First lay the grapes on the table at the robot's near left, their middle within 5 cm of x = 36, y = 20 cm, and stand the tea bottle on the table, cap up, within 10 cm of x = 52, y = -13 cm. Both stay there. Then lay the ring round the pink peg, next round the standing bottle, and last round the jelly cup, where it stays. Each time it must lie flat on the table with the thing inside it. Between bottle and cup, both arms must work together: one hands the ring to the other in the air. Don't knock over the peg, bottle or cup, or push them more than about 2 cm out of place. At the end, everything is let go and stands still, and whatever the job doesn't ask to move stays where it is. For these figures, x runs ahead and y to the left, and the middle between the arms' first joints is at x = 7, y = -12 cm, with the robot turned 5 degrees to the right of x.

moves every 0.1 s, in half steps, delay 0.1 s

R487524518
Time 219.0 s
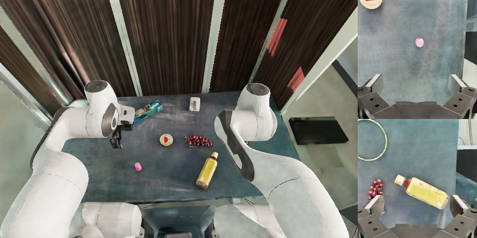C556 R559702355500600499500499400085e557617238 L435700360500600500500500400085e432617241

R474548537500502500500
R453588564500504500500
R433622584497506501500
R418646597495508502500
R413656603492508503500
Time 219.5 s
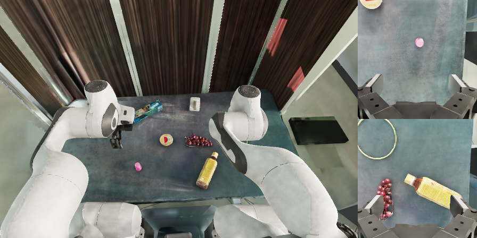C556 R555710364502600503499503400085e557614247 L435700360500600500500500400085e432617241

R411656607491508505500
R413650612493510506500
R414644615493510506500
R417642614494510504500
R431622598495508502500
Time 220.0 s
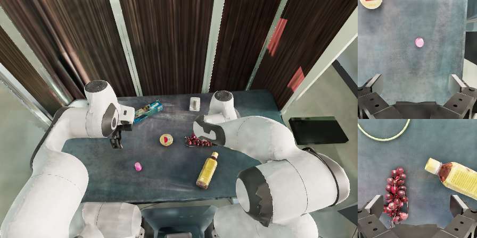C556 R540737381501600502494502400085e555609281 L435700360500600500500500400085e432617241

R442604583496506500500
R463568556
R480536535
R490514517
R496502509
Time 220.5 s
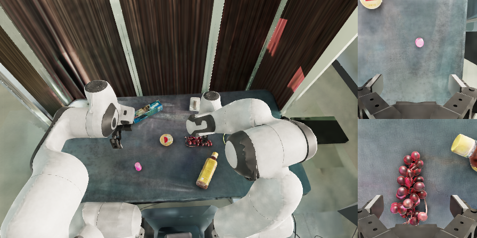C556 R532752393499600499491499400085e554615305 L435700360500600500500500400085e432617241

hold
R497504497
R500504496
R500504496
R502504496
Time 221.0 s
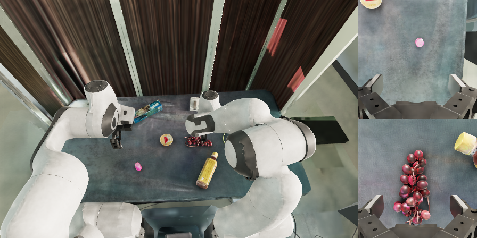C556 R531752394500600500491500400085e553615306 L435700360500600500500500400085e432617241

R502504496
R502504496
R502504496
R502504496
hold
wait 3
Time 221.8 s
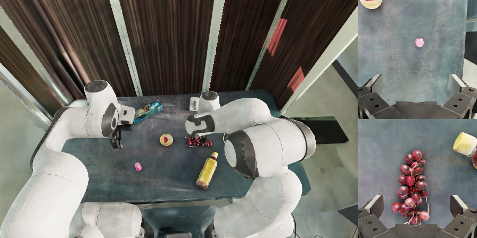C556 R532752394500600499491499400085e553616306 L435700360500600500500500400085e432617241

hold
R500524509502492501500
R499548517502486501500
R498580519502484501500
R498602519499486502500
R497604516499490502500
R496596518499492502500
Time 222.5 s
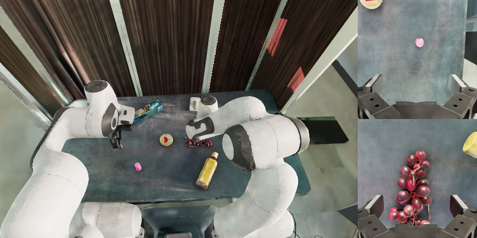C556 R532762394501600500495500400085e553619313 L435700360500600500500500400085e432617241

R495572520499494502500
R497552521
R497528521502496501460
R497514521502498501460
R498502519502498501460
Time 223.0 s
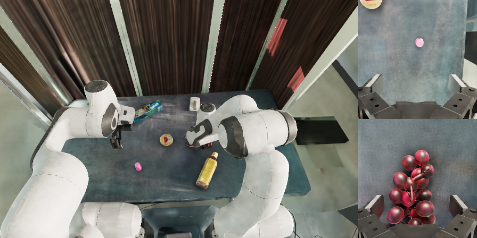C556 R531775394500600498497498400077e553625323 L435700360500600500500500400085e432617241

R499498517502498501460
R498498514502498501460
R499500513502498501460
R499500511502498501460
R498500508502498501460
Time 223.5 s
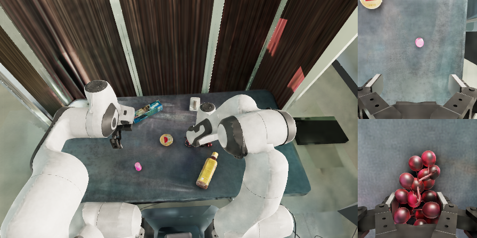C556 R531775395500600499497499400048e553626323 L435700360500600500500500400085e432617241

R499472506
R499444502
R500400496
R502360486
R501350478
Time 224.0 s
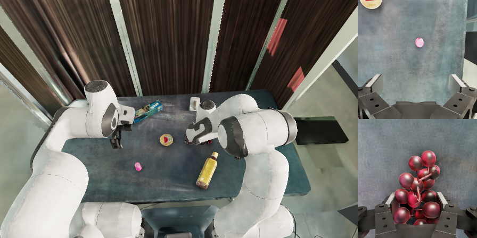C556 R531770398500600501499501400048e553624321 L435700360500600500500500400085e432617241

R502358472
R503402469
R505446465
R506480463494502504490
R505496465494502504490
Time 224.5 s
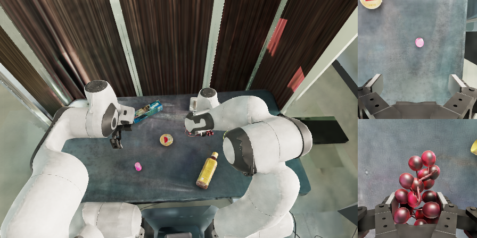C556 R531751399501600502499502400048e553617308 L435700360500600500500500400085e432617241

R504496473
R503490484
R499484493
R498484499
R497490501
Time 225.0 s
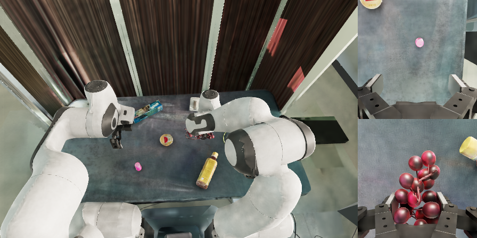C556 R532751395500600500498500400048e554616306 L435700360500600500500500400085e432617241

hold
R499504502
R500506500
R499506502
R498506504
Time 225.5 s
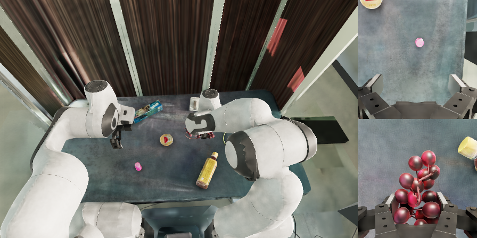C556 R531750395500600500499500400048e554615305 L435700360500600500500500400085e432617241

R500504504
R500504504
R500504504
R500504504
R500504504
R500504504
R500504504
R500504504
R498504504
R497504505
R497502505
R497500505
R497500505
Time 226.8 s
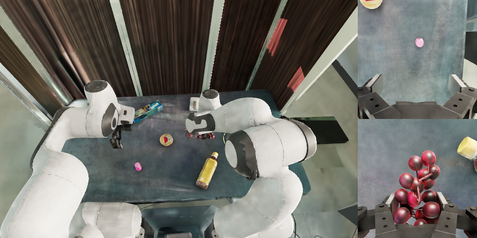C556 R532751395500600499498499400048e554615305 L435700360500600500500500400085e432617241

R498498504
hold
hold
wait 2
R466500487500488500490 L476482513
R435502474500476500490 L454464527
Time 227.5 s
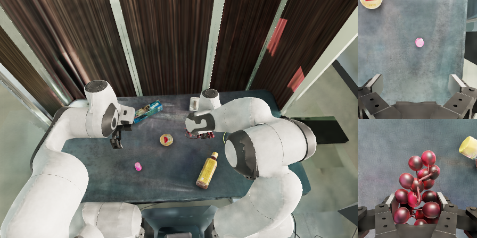C556 R531750395500600500499500400048e553615306 L435700360500600500500500400085e432617241

R388502455500460500490 L417438548
R355502438500448500490 L384420561
R337502428501440498490 L365410572493502501500
R335504422501436498490 L360410579490502502500
R341504425502434496490 L362414584490502502500
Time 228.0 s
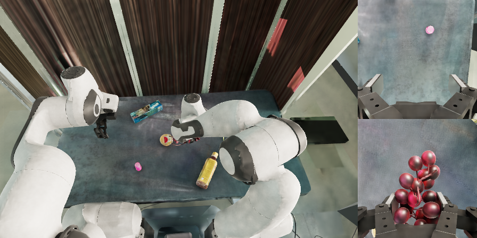C556 R507750387499600499526500404048e548616305 L420686367501600505501505400085e432615245

R347504430502434496490 L369418585488502503500
R348504437502434496490 L389432574488504503500
R348504443502434496490 L405444562488504503500
R344506446502432496490 L439468542490504502500
R344508446501432494490 L463486523490504502500
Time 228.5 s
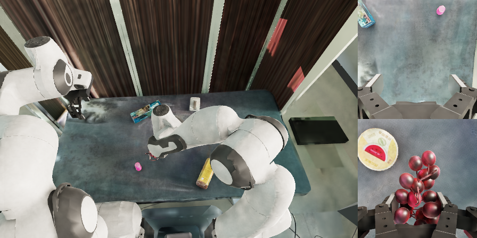C556 R475750372498600500563501423048e541617305 L399671380501600504501504400085e430610261

R342508445501434494490 L481498509492504503500
R342506445501434494490 L488504501493504501500
R340506446501434494490 L490504498493504501500
R339504448501434494490 L490504498493504501500
R338504450501434494490 L489502499
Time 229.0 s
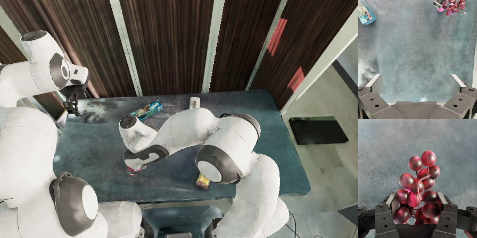C556 R443751358498600500590502456048e530624310 L397670382501600502501502400085e429609265

R335506453503434495490 L490502502
R351528460503442495490 L494502504
R365552469502450496490
R407582486502468496490
R442604502503482495490
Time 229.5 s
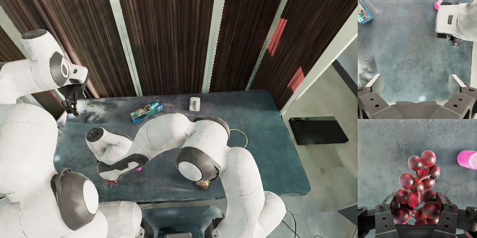C556 R414755346498600499600502493048e515636316 L396670382500600499500499400085e429609268

R475594517504492495490
R488572525505496498490
R491542524506498501490
R492520523506498501490
R491504520509498500537
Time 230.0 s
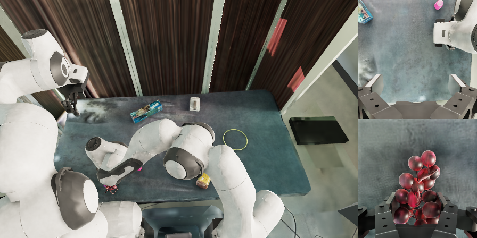C556 R410773344501600496600499497048e507648321 L395670382500600499500499400085e429609268

R492496518509498500537
R492492516508498502537
R492490516508498502530
R495492515506498501519
R497492516506498501507
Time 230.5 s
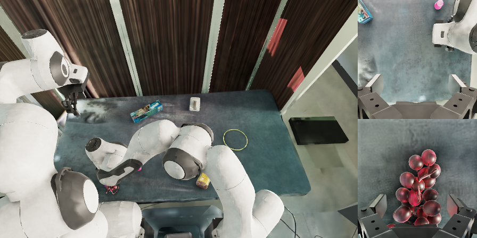C556 R409774345500600497600499498081e506649321 L395670382500600499500499400085e429609268

R497492516507498499500
R499492513
R498494508
R501498503
hold
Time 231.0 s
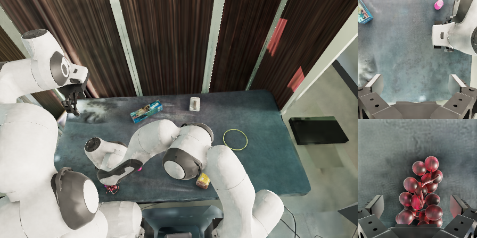C556 R408773347500600500600500500085e506649321 L396670382500600499500499400085e429609268

hold
hold
hold
hold
hold
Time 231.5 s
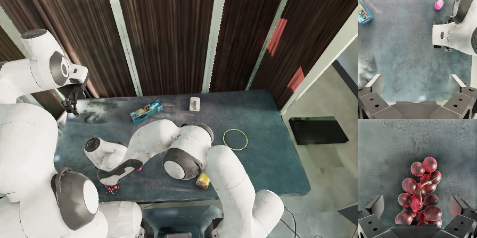C556 R409773347501600500600499499085e506649321 L396670382500600500499500400085e429609268

hold
hold
hold
hold
hold
hold
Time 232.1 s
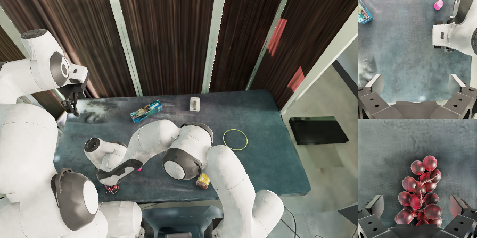C556 R408773347501600500600499499085e506649321 L396670382500600499499499400085e429609267

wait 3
R499464502
R499430502
R513378501
R530338503
R590356506492506503500
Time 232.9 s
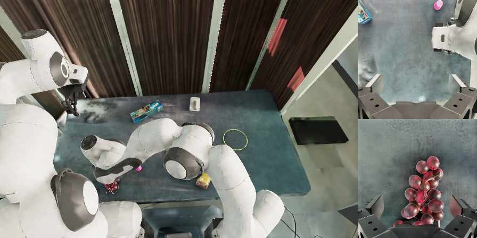C556 R407766348501600501600499498085e509646320 L396670382500600499499499400085e429609267

R647394506482510505500
R700446506476512504500
R726484507476514504500
R727500505477516507500
R720502500478518510500
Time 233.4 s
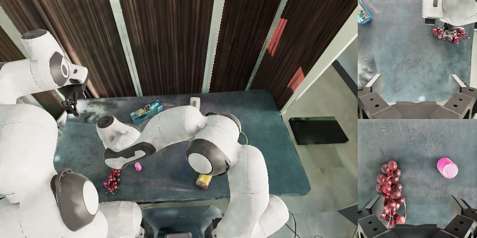C556 R429750352499599489600500491085e526630317 L396670382500600499499499400085e429609267

R715496497478518510500
R709492499481518509500
R708490503483518508500
R705490504483518508500
R706490502483520508500
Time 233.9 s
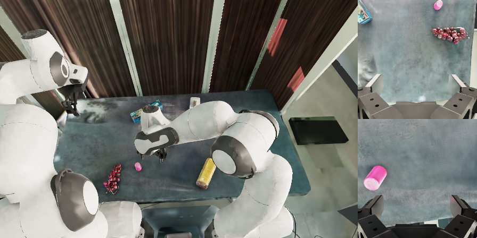C556 R466751356492596472598502480085e543620311 L396670382500600499499499400085e429609267

R705490499481520507500
R704490501481520507500
R701492502481520507500
R694492503481520509500
R688492503481522509500
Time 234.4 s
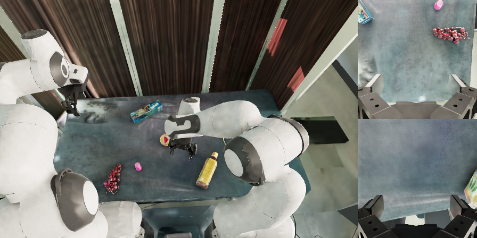C556 R503751359487590460595500469085e552615305 L396670382500600500499500400085e429609267

R682492502482522511500
R679492503482522511500
R650490503485516509500
R625492505488512508500
R571496504493506506500
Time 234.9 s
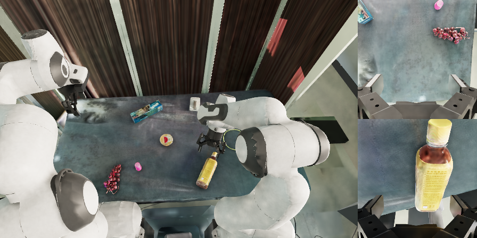C556 R537750361477584450590499456085e561615305 L396670382500600500499500400085e429609267

R530502501496502505500
R505504498
R500504496
R500504496
R502502496
